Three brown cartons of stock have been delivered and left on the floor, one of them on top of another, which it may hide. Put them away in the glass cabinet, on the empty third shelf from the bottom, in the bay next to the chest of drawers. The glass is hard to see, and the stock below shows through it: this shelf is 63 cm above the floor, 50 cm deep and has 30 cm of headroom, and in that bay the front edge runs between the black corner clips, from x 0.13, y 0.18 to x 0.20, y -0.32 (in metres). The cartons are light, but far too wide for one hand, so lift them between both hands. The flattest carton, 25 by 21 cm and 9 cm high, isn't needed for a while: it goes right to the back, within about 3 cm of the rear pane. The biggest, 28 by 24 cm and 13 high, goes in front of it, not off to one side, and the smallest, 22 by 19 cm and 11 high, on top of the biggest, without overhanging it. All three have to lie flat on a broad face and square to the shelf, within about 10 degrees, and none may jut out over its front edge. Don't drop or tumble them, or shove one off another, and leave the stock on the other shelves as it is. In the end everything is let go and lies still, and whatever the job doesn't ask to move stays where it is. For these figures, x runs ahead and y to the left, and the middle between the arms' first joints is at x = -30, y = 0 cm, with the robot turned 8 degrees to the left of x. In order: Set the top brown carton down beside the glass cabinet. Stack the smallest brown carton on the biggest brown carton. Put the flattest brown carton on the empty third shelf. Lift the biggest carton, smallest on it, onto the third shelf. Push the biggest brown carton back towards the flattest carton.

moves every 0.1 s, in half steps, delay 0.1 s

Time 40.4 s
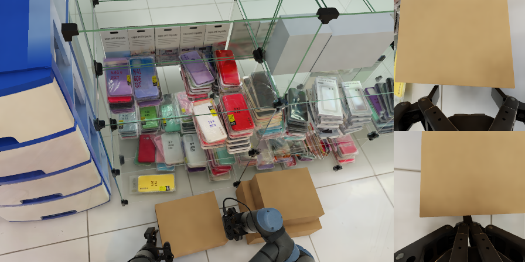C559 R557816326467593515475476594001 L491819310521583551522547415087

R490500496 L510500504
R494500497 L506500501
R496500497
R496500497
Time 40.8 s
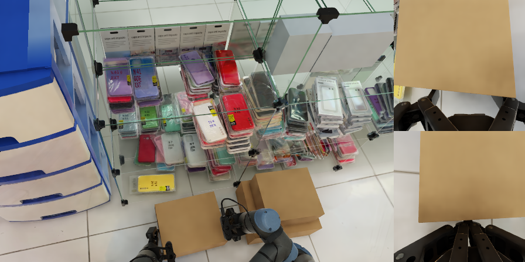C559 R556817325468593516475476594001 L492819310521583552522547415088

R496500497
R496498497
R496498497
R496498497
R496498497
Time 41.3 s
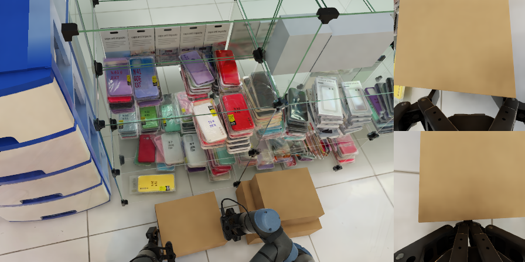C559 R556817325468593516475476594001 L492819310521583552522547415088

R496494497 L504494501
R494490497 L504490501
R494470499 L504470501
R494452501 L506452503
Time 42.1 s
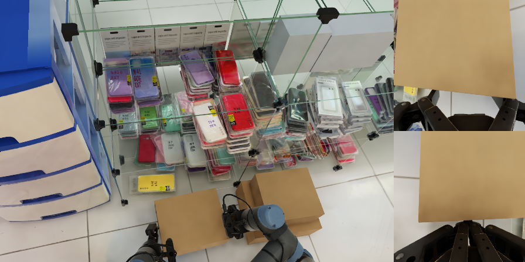C559 R556803325469594515475476594001 L492806311520584551521547414087

R492372497500504502500 L503370509502506498500
R491372494500504502500 L503370509502506498500
R493372495499506504500 L502370511502508498500
R493370495 L503372509501506496500
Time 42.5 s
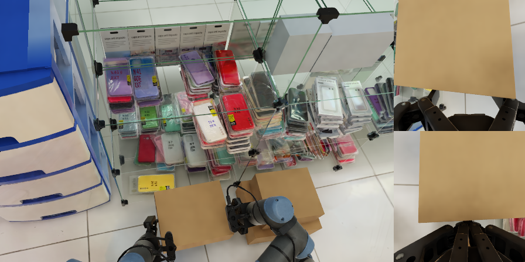C559 R556781325470594516478477595001 L491783312521583551519548414087

R493370495501502504500 L503370509500506498500
R492372497502502502500 L501372506
R494372499504502503500 L503370505
R494372499 L504372503
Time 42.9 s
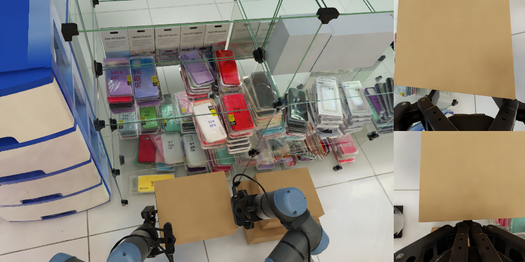C559 R556758324469593518481476595001 L491761313522584550517548414087

R494374499504498503500 L504372503
R494374501504498501500 L504372503
R494376501506498501500 L504372503
R494376501506500501500 L504372503
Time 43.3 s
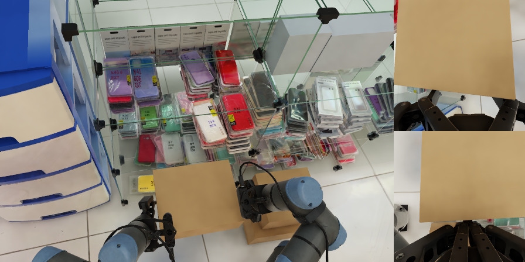C559 R556735325469593520481473594001 L491738314522583550517548414087

R492376501 L504374503
R492374501504500503500 L503374505
R494374501504498503500 L503374505
R494374501506498503500 L503374505
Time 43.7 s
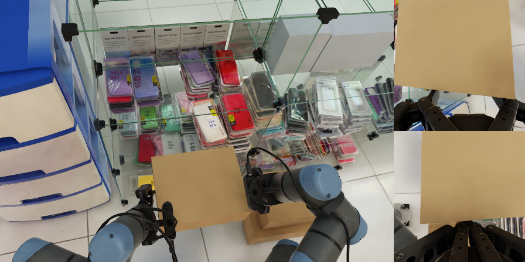C559 R555712325468592524482470594001 L490715314522583551517548414087

R494376501 L504376503
R494376501504500503500 L504376503
R494378501504500503500 L504376503
R494378501 L503376505
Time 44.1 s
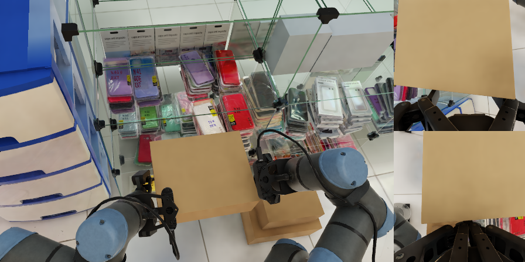C559 R555690326468591526482467593001 L490692315523583551517548414087

R492376501 L503376505
R494376501502498500500 L503376505
R494386501 L504384503
R494396501 L504394503
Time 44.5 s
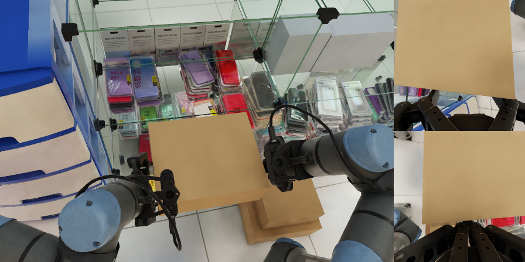C559 R555667326467590528482465592001 L490670315523583551517548414087

R492418501 L504418503
R492434501 L503434505
R494466501 L504466503
R494486499 L506484503
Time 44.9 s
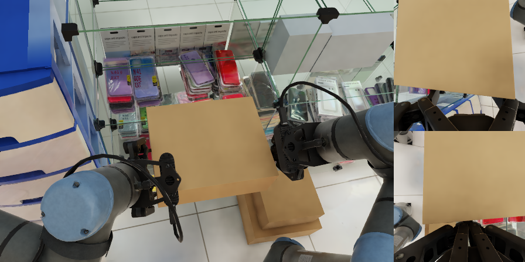C559 R555652326467590528482464592001 L490655316523583551517548414087

R494502499 L506500501
R494500499 L506500501
R494500499 L504500501
R492500497 L506500501
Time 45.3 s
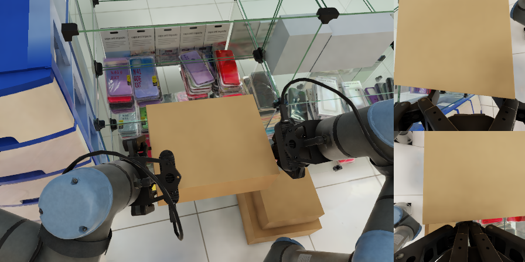C559 R555652327468590528482464592001 L490654316523583551517548414087

R492500497 L504500501
R494500497 L504498501
R494500497 L506498501
R494500499 L506500501
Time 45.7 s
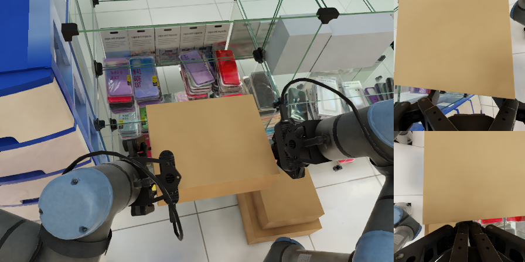C559 R555652327468590529482464592001 L490654316523583551517548414087

R494500499 L506500501
R494500499 L506500501
R492500497 L504498501
R492500497 L504498501
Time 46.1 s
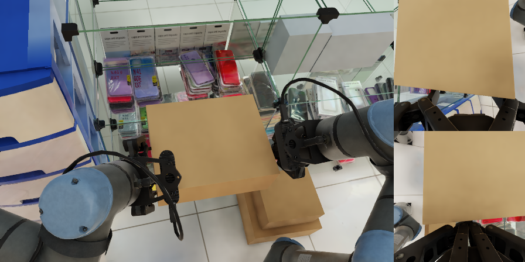C559 R555652327468590528482464592001 L490654316523583551517548414087

R490500511 L504500515500504498500
R488502526 L501500529500506498500
R481502552502500502500 L497502554
R479502565 L493502566
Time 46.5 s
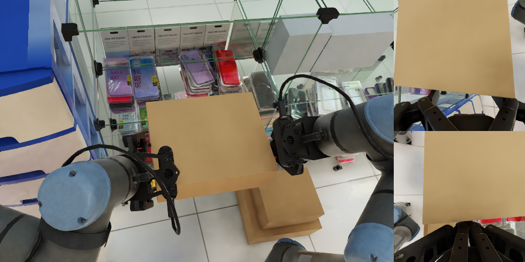C559 R554652330468590528482465592001 L489654319523583550516548414087

R476504583506500501500 L491504582500500500500
R473504589506498501500 L489504589
R473502593510498502500 L489504593500500502500
R472504595510498502500 L488506595
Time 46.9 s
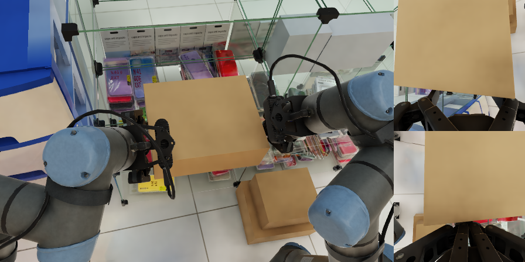C559 R551653344468589532482461590001 L486655334522583551516548414087

R475504593510498502500 L489504593500500502500
R474506595508500501500 L489506593
R475504593506500501500 L489504591
R473502593506498503500 L487506593
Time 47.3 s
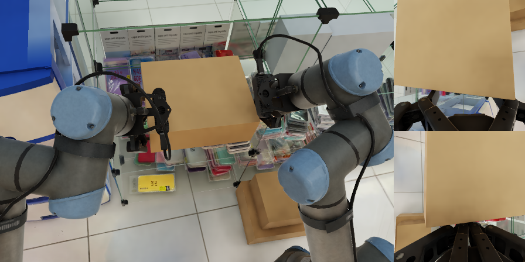C559 R548654362468587537482456588001 L483656351520584551516548414087

R474504581 L491508582
R478508571 L492510572
R482512548 L498516548
R486516534 L500518535
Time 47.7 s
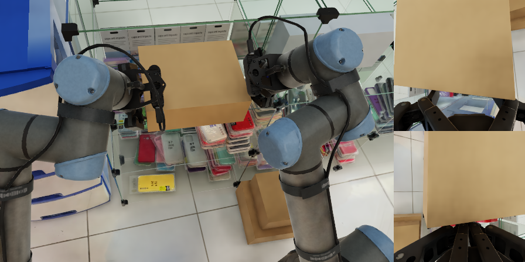C559 R545655376468586539482454587001 L480658365520584550516548414087

R488518514 L503520517
R489516506 L505516507
R492508499 L508508499
R492500497 L509502497
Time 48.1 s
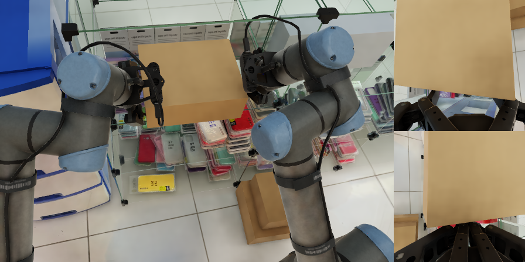C559 R545658380468586539482454587001 L479661369520584550516548414087

R492500497 L508500499
R492500497 L508500499
R492500497 L509500497
R492500497 L509500497
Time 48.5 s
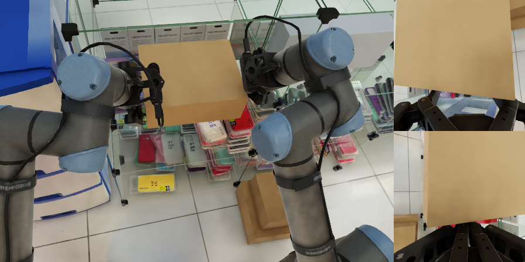C559 R545658380468586539482454587001 L479661369520584551516548414087

R492500497 L509500497
R492500497 L509500497
R505500497 L497500493
R515500494 L488500488
R522500477 L487498469
R523498459 L491498454
R522498427 L506498426
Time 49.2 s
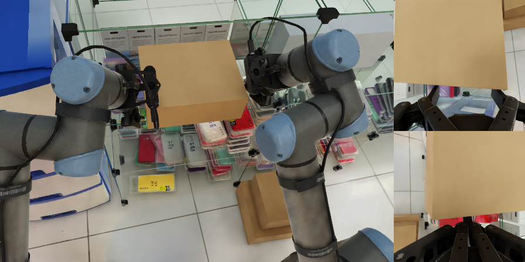C559 R547658378467586539482454587001 L478661365521584550515548414087

R521498408 L515498409
R524500380 L523498382
R526500366 L524498366
R545530390498500500500 L542530383
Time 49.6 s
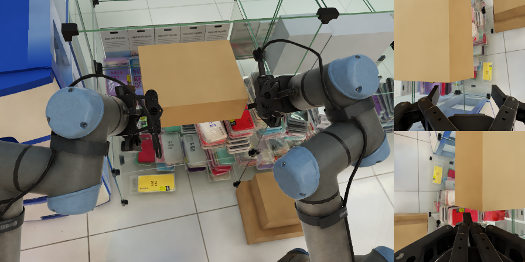C559 R551658360467586539482454587001 L481661348521584550515548414087

R561560427496500501500 L555560412
R580594467494500501500 L574594447
R586602480493500503500 L577604462502502498500
R595610491493500503500 L583614477
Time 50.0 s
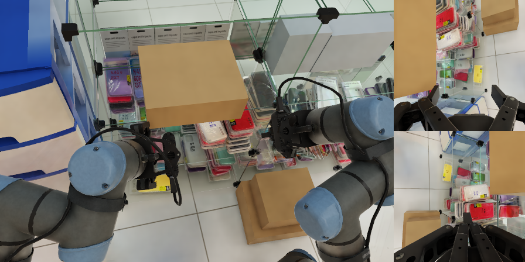C559 R563670348467587536482456588001 L491673333522584550515548414087

R597608492493500505500 L580614481503502496500
R601606492493498503500 L582612485
R601604492493498503500 L581612489501502496500
R603602493495498503500 L582610493
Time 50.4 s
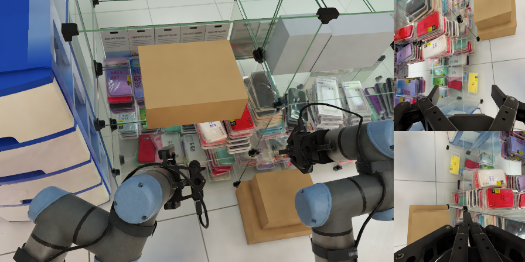C559 R580690346465588532482460590001 L506693329524583551515549414087

R603602493495500505500 L582612495501502496500
R605600493493500503500 L582610497
R604600495493500503500 L581608499503502496500
R607600493493500503500 L583608501
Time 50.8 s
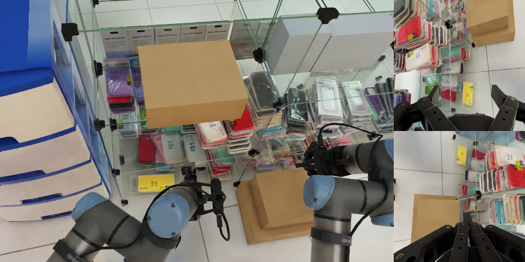C559 R599708345463588529483463591001 L521713329526582551515549414087

R607600493493500505500 L583608501500504498500
R607600493493498503500 L583610500
R604602495493498503500 L583612500501502496500
R601606492493500503500 L583612500
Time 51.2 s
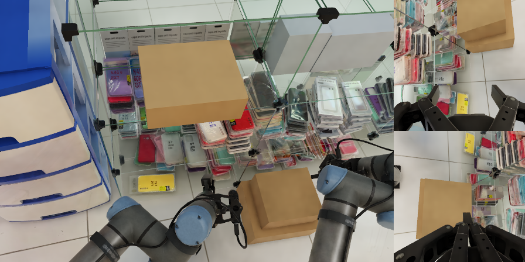C559 R619727344461589525483467593001 L537733329528581551514549414087

R599608492493500505500 L581614499501502496500
R593614491493500503500 L579614499
R586616492493500503500 L580618497498504498500
R577624490493500503500 L578620497
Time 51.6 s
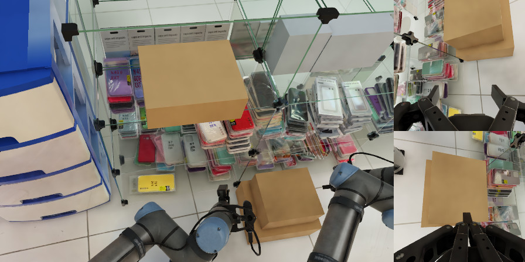C559 R637747342459589521484470594001 L551753329530580551514549414087

R573626490493500503500 L576622496498502498500
R561632488493498503500 L572622496
R555636489493500503500 L572624496500502498500
R540628488 L562614494
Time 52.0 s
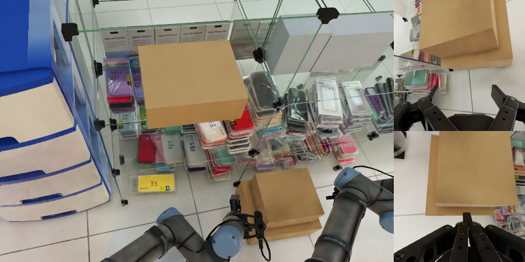C559 R649770341457589517484474595001 L565775328532580550514549414087

R532616489496500501500 L554602495498502498500
R518586491 L537574496
R511566494 L529556499
R505534497 L514526498
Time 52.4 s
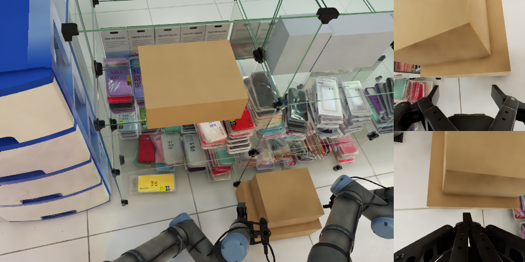C559 R654789339456589515484476596001 L574793327533580550514548413087

R502516498 L506512501
hold
hold
R502518498500502502500 L497516504502500498500
R504534499 L495532505
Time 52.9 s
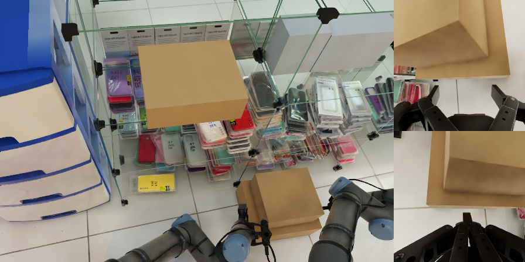C559 R655792339456589515484476596001 L576795327533580550514548413087

R500558500 L497558504
R494568501 L501572504
R488570498 L508572503
R488560500 L508564501
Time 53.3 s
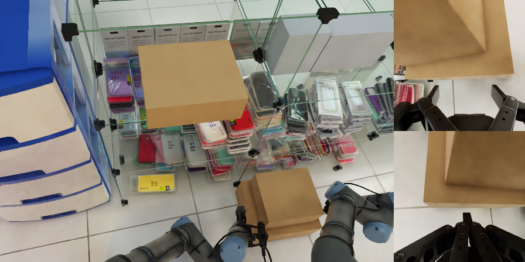C559 R655803338456588515485476596001 L576805328534579550514549414087

R484540499 L514542500
R482526499 L518528503
R480510497 L520510503
R482504499 L516506503
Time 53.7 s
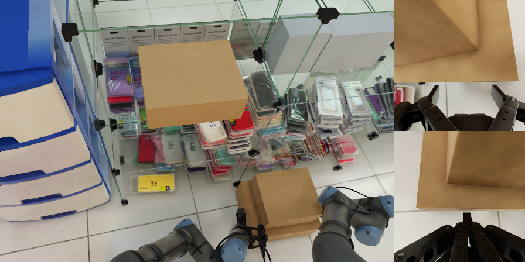C559 R652810338456588515485476596001 L578812328534580550514549414087

R488498500 L510502502
R494498501 L506502501
R496498501
hold
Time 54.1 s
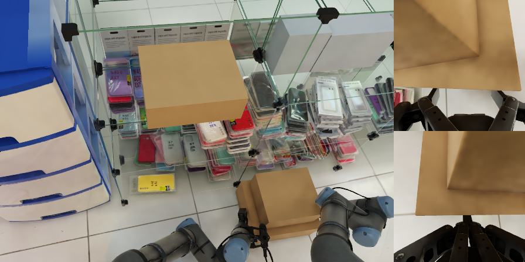C559 R651810338456589515485476596001 L579813329534580550514549414087

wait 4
R496494501 L502496498
R496490501 L502492498
R494470501 L500472498
R492452501 L500452498
R482424499 L492420497
R474410498 L485406495
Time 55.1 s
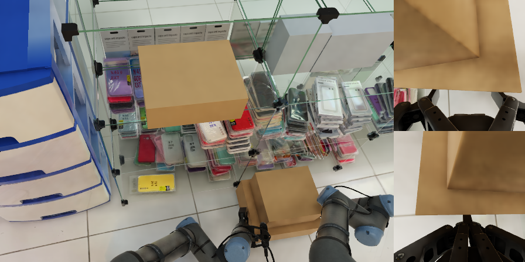C559 R650805337456589515485476596001 L579808328533580550514548414087

R458392497500498502500 L471388491
R450386496 L462384486
R440384494500496502500 L452382484500498498500
R438386494 L450384482
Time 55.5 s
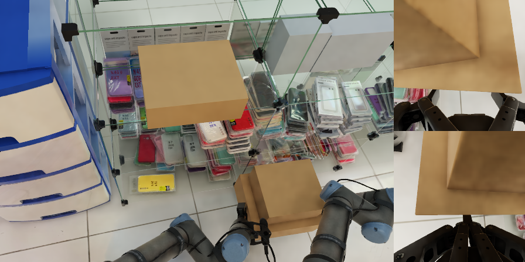C559 R644786336456589514484476596001 L573789327533580551514549414087

R432388493 L446386481
R430388493500498502500 L444386481500498498500
R429388490 L442388480
R429388490502496502500 L440390480
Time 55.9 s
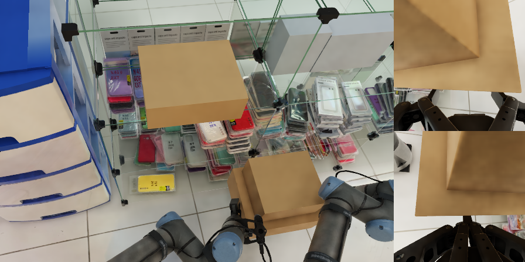C559 R633766335456589514483477596001 L562769324532580551516549414087

R427390488 L438390482
R429390488 L438390482
R429390488504500503500 L440390484
R429388486 L439388486
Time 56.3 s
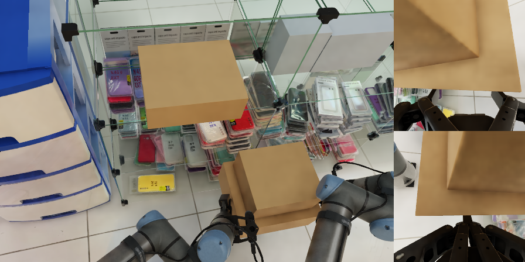C559 R621747333456589514481476595001 L550749321532580551517549414087

R427388486 L439388486
R427388486504500503500 L440390484
R427390486 L440390484
R427388486506500503500 L440390484
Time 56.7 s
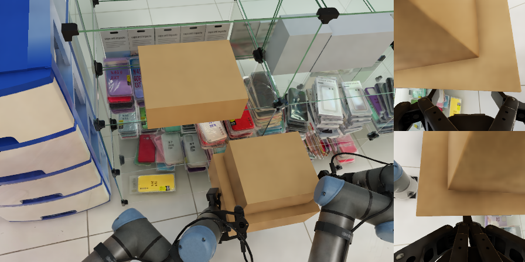C559 R609727330455588515482474595001 L538730318532580551517549414087

R427388486506498503500 L440390484
R427388486506498503500 L440390484
R428388484506498503500 L440390484
R428388484 L440390484
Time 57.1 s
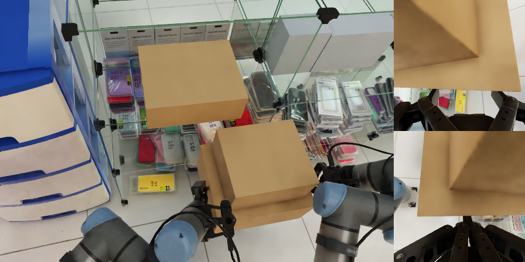C559 R597708328455588518481472594001 L526710316532580552517549414087

R430390482506500503500 L442392482
R428390484 L442392484
R430388482 L442392484
R428388482503498505500 L440392484
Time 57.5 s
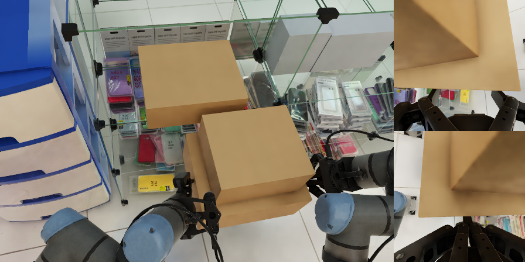C559 R585688325455587520482469593001 L514690313532580552517549414087

R430390484 L440392484
R430390484 L440392484
R432390485502500502500 L440392484
R432392483 L440394484
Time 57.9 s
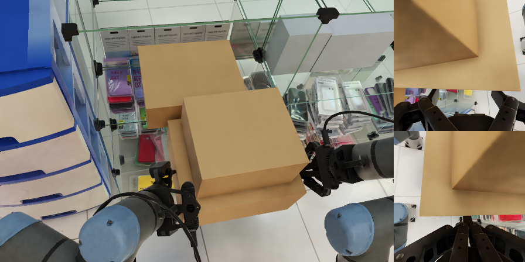C559 R573669323453586521482467593001 L503671311532580552517549414087

R436400485 L443402487
R439406486 L449408490
R451428490 L463428492
R459440491 L471442493
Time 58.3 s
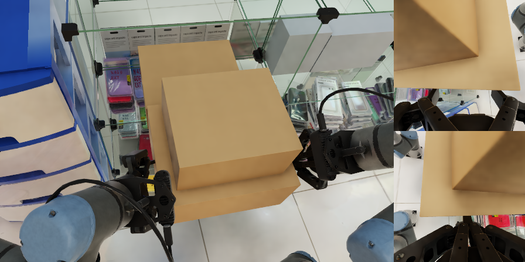C559 R563651320453586522483467593001 L492653308532580552517549414087

R477468494 L487472496
R487484496 L496488497
R494500497 L506500499
R494498499 L506500499
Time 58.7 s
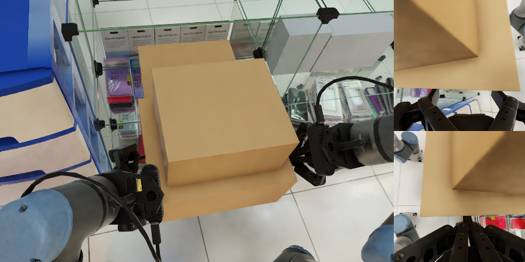C559 R559645320453586522483467593001 L488648307532580552517549414087

R494498499 L506500499
R494496499 L506500501
R494498497 L506500501
R494498497 L506500501
R494498497 L506500499
R494498497 L506500499
R494496497 L506500499
R494496499 L506498501
R493496507 L503500509
R491500517 L501500516
R490500523 L500502524
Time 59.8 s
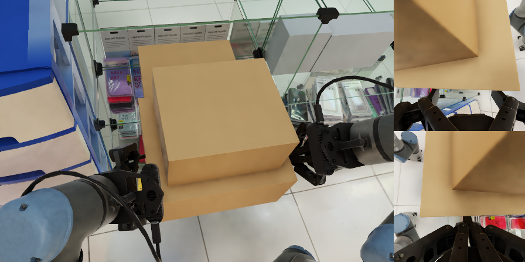C559 R559646320454586522483467593001 L488648308532580552517549414087

R490498525502498500500 L499502528
R489498533 L498500536
R487498540504498501500 L497500542
R484500558506500503500 L494500560
